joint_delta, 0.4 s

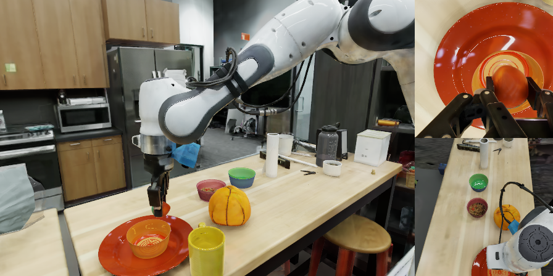R joints 20 23 20 -105 -10 129 -6, 506 402 120, 3 2 -100, -78 63 -1, 41. Camera -49 645 463, 78 -57 -24, -59 -81 -2

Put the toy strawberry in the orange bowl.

R532594492583473487533460
